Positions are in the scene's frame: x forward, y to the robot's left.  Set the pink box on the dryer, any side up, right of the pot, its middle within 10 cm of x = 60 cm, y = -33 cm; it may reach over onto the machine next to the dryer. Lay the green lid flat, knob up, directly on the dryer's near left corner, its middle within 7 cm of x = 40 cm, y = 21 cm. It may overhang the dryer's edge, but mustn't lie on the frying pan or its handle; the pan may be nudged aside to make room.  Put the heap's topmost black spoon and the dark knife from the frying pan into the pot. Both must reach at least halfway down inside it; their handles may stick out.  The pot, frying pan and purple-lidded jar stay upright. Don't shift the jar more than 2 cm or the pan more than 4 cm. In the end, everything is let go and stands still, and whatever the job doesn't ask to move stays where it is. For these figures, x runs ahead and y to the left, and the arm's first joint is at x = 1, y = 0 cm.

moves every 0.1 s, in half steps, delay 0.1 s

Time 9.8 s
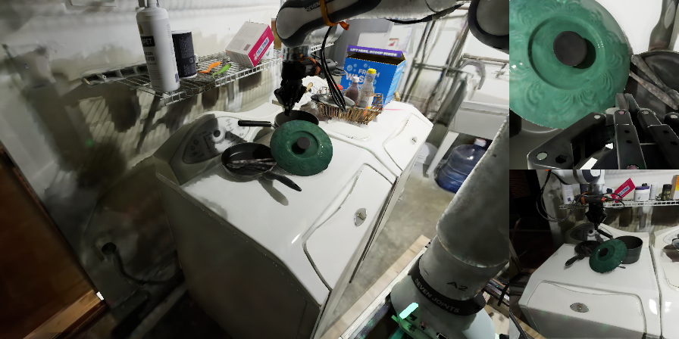C536 R530587446498600497421497438000e595502347

R505504498504500500521
R509508496509500500521
R525518491521500502539
R538528487532502503529
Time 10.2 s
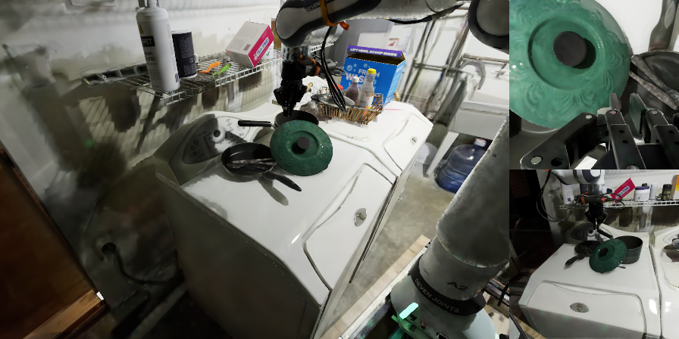C536 R530587446498600499421497438022e596501345

R558538478545502502540
R571542468552504503532
R580546458556504503540
R581546451557504505535
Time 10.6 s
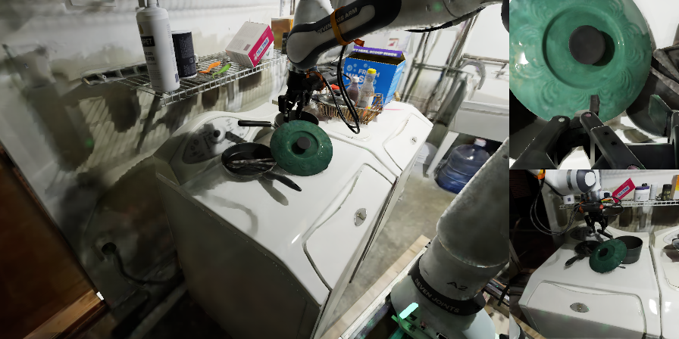C536 R537594447497598520421510439059e601499337

R576542449553504507525
R567538448549504507516
R550528454540502506507
R535518460531502506500
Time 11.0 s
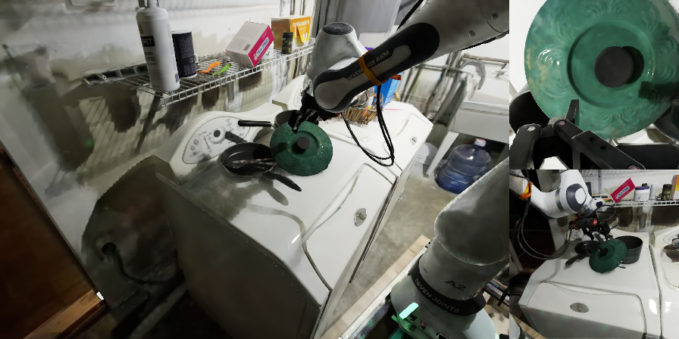C536 R547600444496591542420523444084e607497326

R518506468519500504500
R507500477513500505500
R501494482509500505500
R498494486508500503500
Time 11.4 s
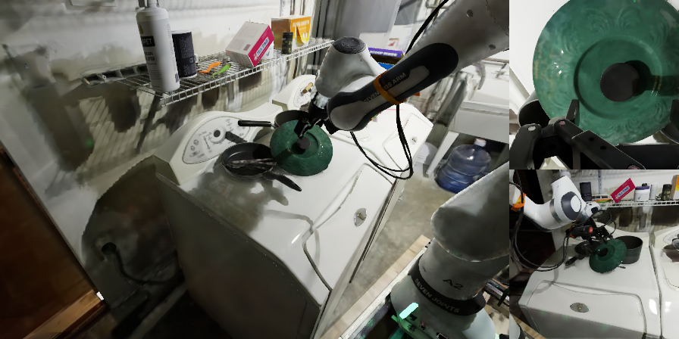C536 R550602442495588547420525446084e608497322

R498496486508500503500
R498498486508500503500
R499498487
R502498490
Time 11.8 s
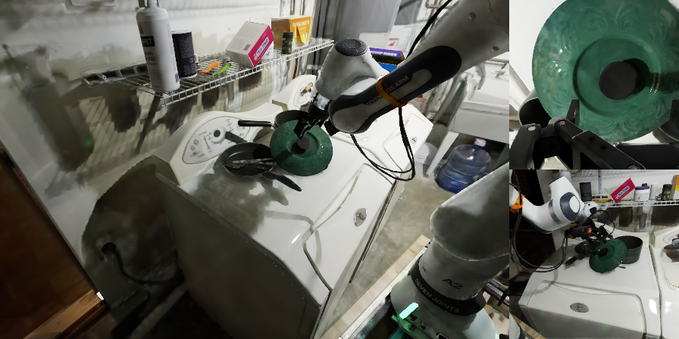C536 R549601441495587549420526446084e608498321

R502496495
hold
hold
hold
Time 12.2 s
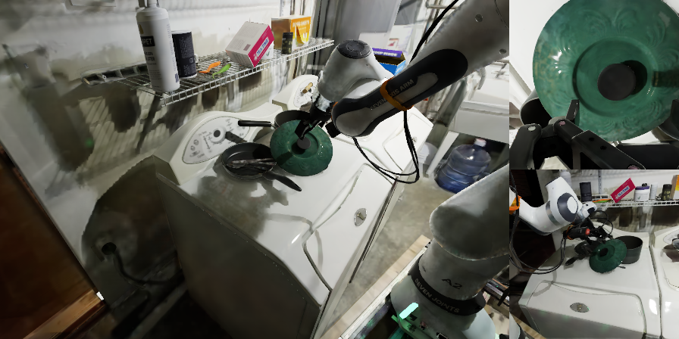C536 R550601439494586551420526447084e609498319

R497502503
R497502503
R497502503
R497502503
R497502503
R497502503
R497502503
R497502503
R497502503
R497500503
R497500503
hold
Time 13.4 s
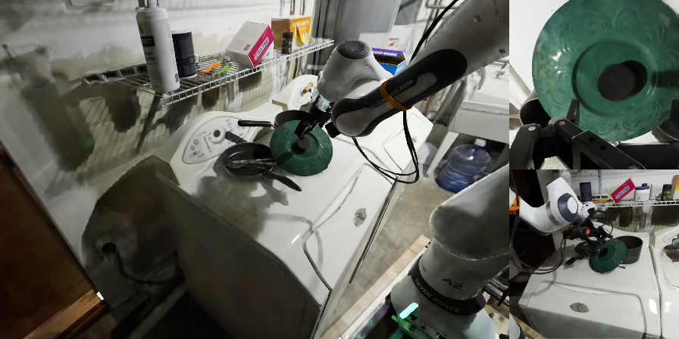C536 R550601440494586550420526446084e609498319

hold
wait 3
R502506504
R501514506
R498532516
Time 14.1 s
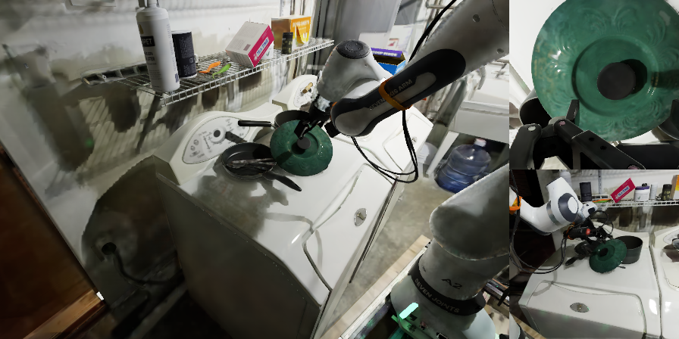C536 R549601440494586550420526447084e608498320

R496550526501500497500
R496564535
R492574541
R492570541500502500500
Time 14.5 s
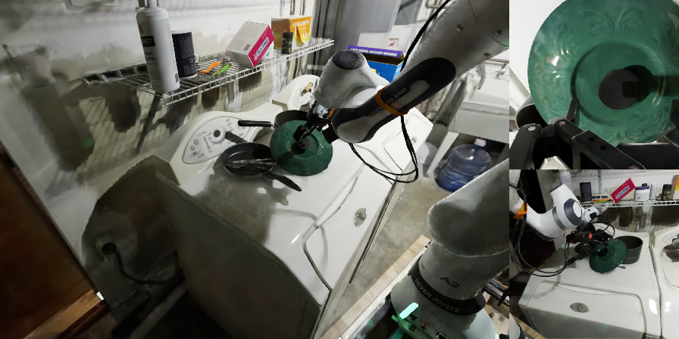C536 R550609444496586552420528447084e605498327

R491562539
R492544532
R492528526
R494514516
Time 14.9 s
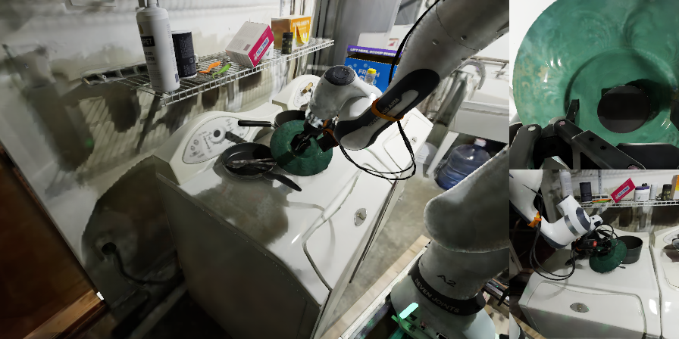C536 R549617448496586551420528447084e602499337

R495504509
R497498503500500500460
R499496503500500500460
R501496502500500500460
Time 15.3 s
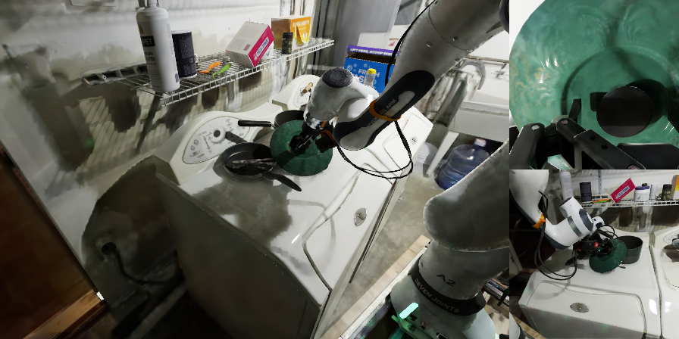C536 R548618449496586551420527447070e601499339

R500498500500500500460
R502498499499500498460
R501500497499500498460
R501500497499500498460
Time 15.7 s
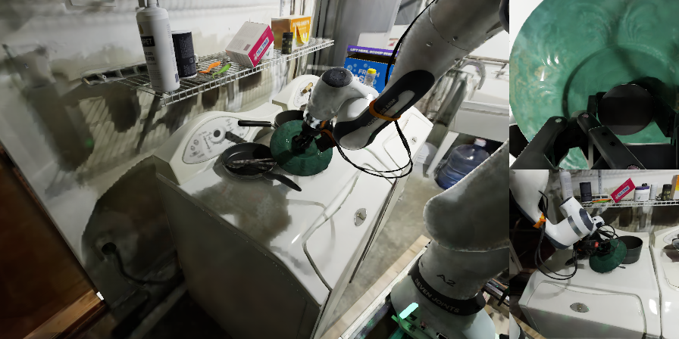C536 R548618449496586551420527447053e601499339

R501500497499500498460
hold
hold
hold
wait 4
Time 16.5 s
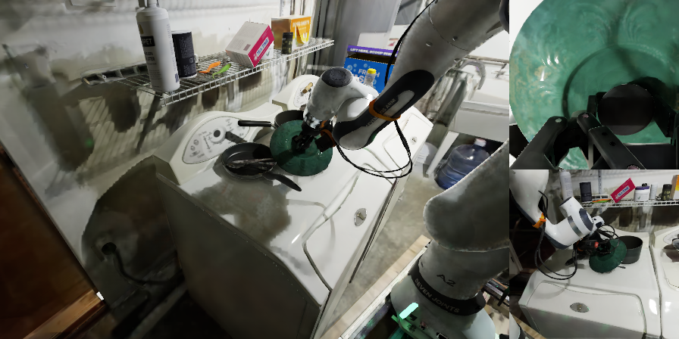C536 R548618449496586551420528447053e601499339

hold
hold
hold
R502494499
R504488498
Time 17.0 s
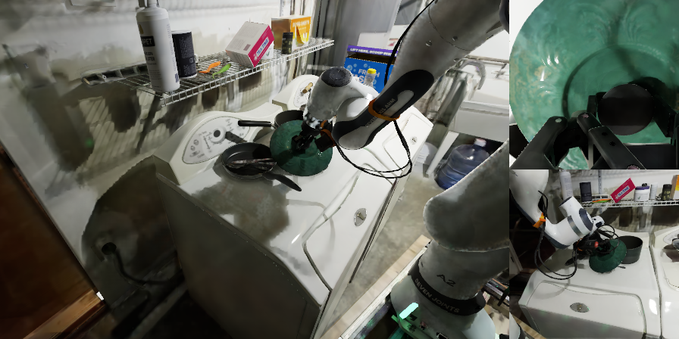C536 R548618449496586551420528447053e601499339

R503472497
R502456495
R503434492
R503412492503500503490
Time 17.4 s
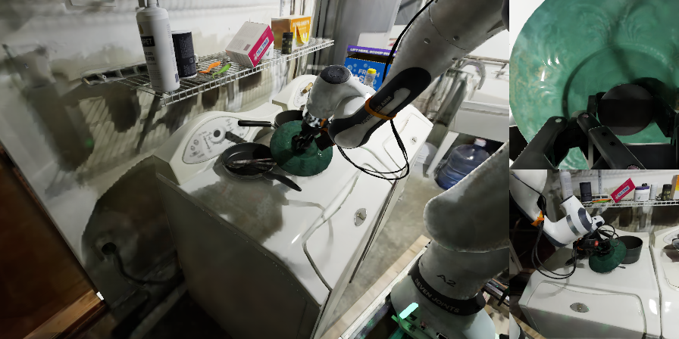C536 R548618448497588548420527446054e601499337

R500388491502500504490
R501368493502500504490
R490366478495498502490
R480372465488498503490
